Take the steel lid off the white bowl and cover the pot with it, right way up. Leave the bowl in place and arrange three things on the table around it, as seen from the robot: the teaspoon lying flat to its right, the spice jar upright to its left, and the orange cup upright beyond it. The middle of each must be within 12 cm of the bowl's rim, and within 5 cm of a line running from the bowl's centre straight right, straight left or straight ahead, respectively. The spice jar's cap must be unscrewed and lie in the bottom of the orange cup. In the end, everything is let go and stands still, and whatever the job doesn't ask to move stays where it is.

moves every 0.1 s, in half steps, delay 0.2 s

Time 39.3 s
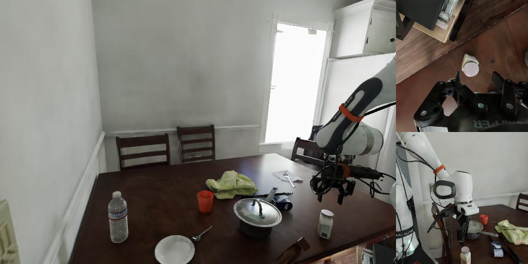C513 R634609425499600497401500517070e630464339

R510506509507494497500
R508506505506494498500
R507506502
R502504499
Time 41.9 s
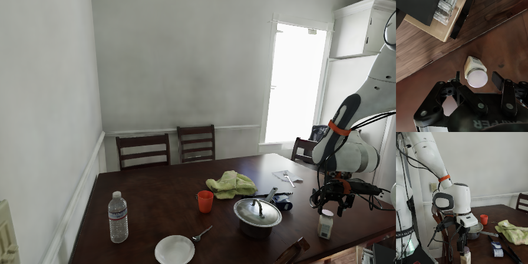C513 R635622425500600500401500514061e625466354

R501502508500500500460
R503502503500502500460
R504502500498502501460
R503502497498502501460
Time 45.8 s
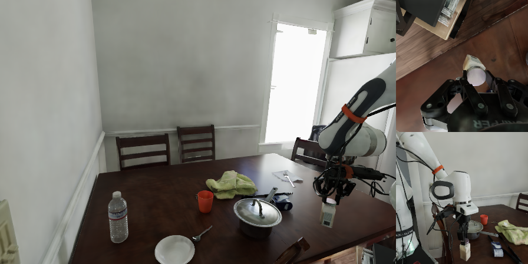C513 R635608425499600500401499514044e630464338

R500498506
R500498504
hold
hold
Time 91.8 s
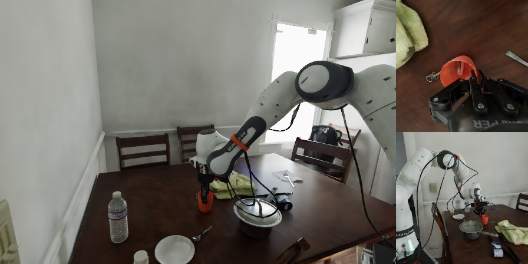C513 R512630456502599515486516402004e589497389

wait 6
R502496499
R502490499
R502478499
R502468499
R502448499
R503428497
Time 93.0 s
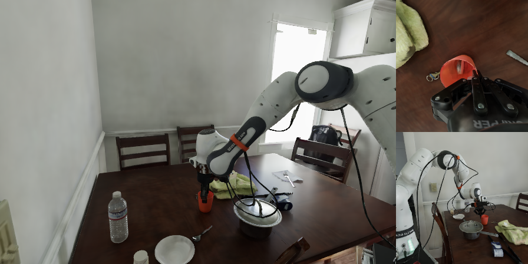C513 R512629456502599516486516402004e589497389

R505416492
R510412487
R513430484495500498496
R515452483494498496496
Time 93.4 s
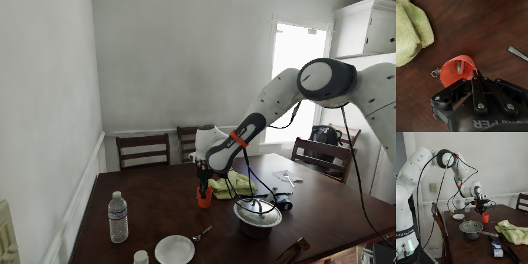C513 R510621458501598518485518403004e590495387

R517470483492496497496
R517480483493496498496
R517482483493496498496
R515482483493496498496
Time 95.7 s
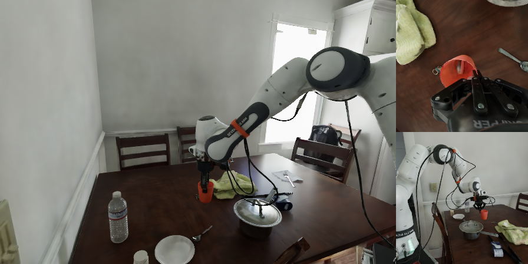C513 R509616454503598519487519403004e590490382

R449484447552502495496
R447480441552502495496
R447478441552502495496
R448478443542502497496
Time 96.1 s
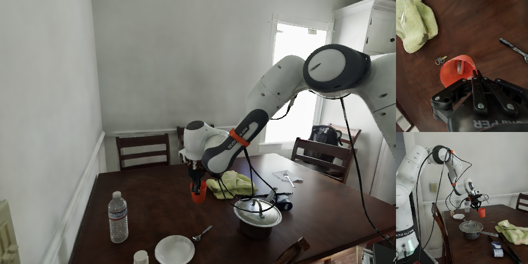C513 R499615446506591541489541410004e582490375

R451480446535504497496
R450482449521504498496
R445482453511504500496
R440486457494504502496
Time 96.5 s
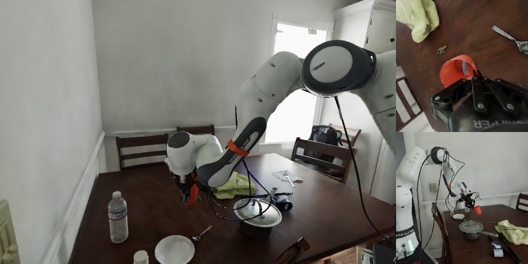C513 R490614435508585552490553416004e576489368

R437494454482504505496
R433504449467504504496
R430512448458500503496
R430516448453500505496
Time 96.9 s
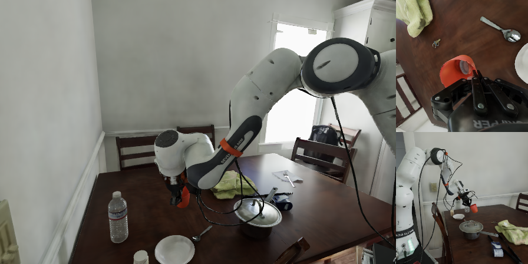C513 R482611426506590544487544411004e574491367

R432520451451498506496
R432524451457498504496
R429528450465498503496
R428534447479498502496
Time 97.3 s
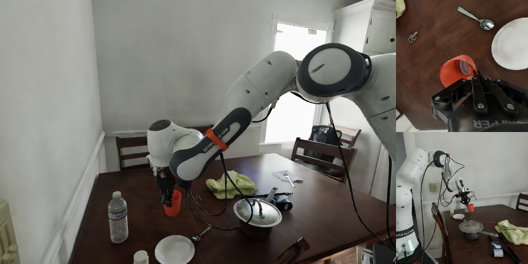C513 R473612417503597522486523404004e572495370

R427540445487498501496
R433546449493500498496
R440548455
R457536472
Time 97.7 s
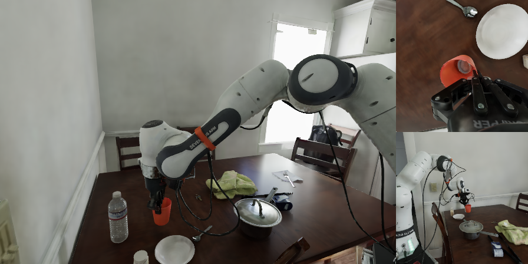C513 R464617409501599515487515402004e568500372

R468538484
R476540492
R482532498503506497496
R487534501503504497496
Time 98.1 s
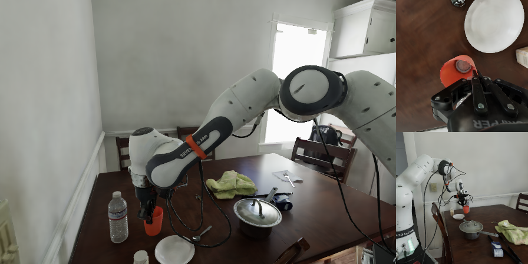C513 R460622405501599513488513402004e565505372

R491534504506504498496
R494530507506504498496
R493528509506504498496
R492526512506504500496
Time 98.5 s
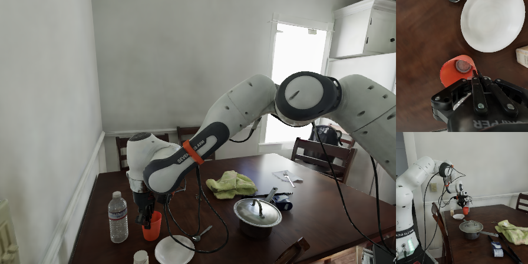C513 R459626404502599513488513402004e563508372

R492526512506504500496
R491526510506504500496
R489528511507504502496
R489524511507504502496
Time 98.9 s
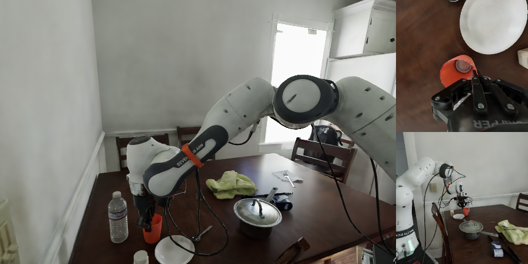C513 R460628404503599512488512402004e563509372

R487518511507504502496
R487514511507504502496
R489514511507504502496
R489512511507504502496
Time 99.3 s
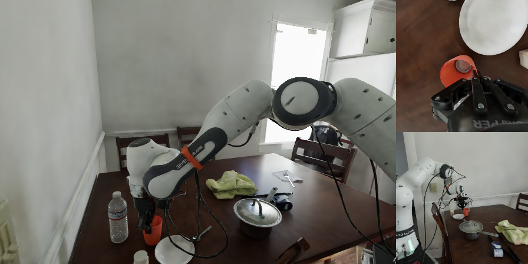C513 R459629404503599512488512402004e562510372

R490512508507502502496
R490512508507502502496
R493512505
R495510504
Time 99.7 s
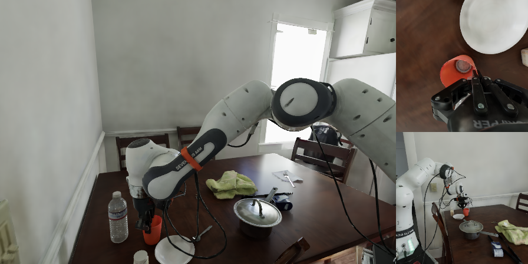C513 R458630405503599515486515402004e561511372

R499510503
R501508502
R503508501
R502508499
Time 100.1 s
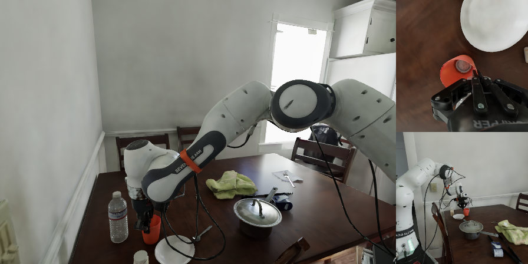C513 R458630406502599516486516402004e561511371

R502508499
R504508499
R504508499
R504508499
R504508499
R504508499
R504508499498500501530
R504508499498500501530
R504508499497500499528
R502498499499500498518
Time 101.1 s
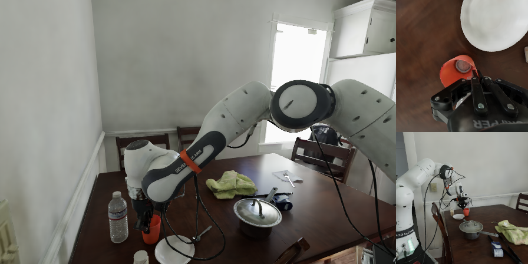C513 R458632405502599515486516402021e561512371

R498484501500500500508
R496476501
R500478500
R505484496
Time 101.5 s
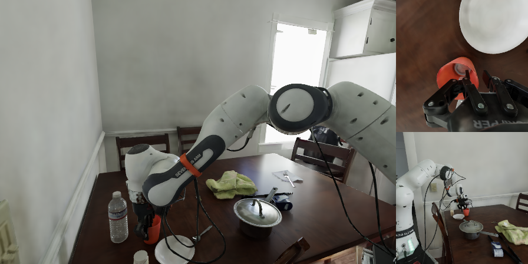C513 R458633406502599515485515402035e560513372

R506488493
R510494492
R512498493
R513500495
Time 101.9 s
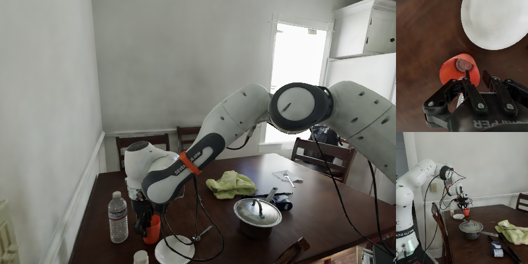C513 R457631406501599516485516402035e560512372

R510482494
R507464491
R506442489496500500500
R508428488494500500500
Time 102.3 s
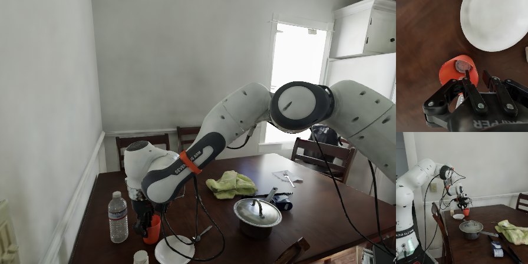C513 R458629405503599516486516402035e561510371

R516418487486500501526
R525416488482498503526
R534418489477498502522
R541420490477498502512
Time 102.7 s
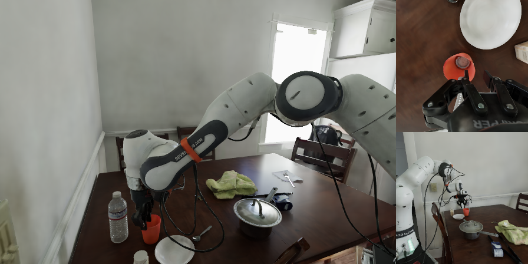C513 R459617404502599511485511402052e565504371

R539436489480498504500
R536450488484498504500
R526472490490496502500
R516488492492496501500
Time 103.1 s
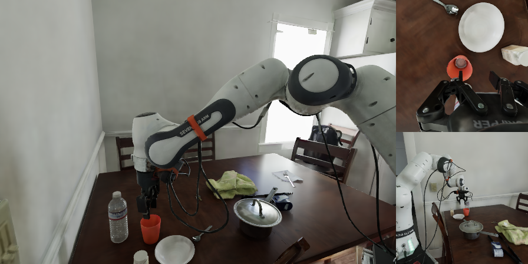C513 R463607403501600502485502401060e571498372

R506498493494498502500
R500502494
hold
hold
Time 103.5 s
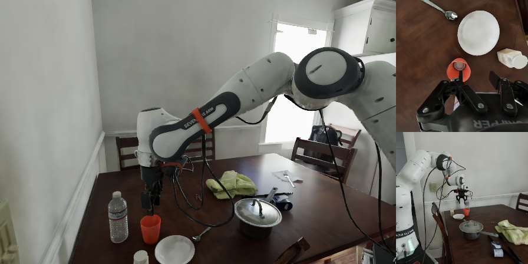C513 R465606402501600501485501401060e573496372

R496498501
R497498503
R496498501
R496500500
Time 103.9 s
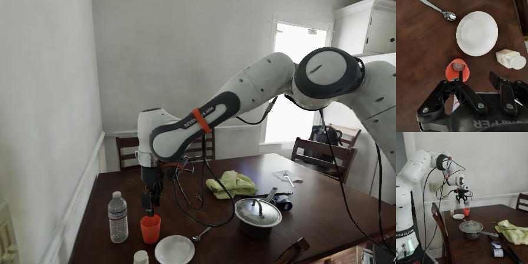C513 R465606402501600499485499401060e573496372

R496500500
hold
hold
hold
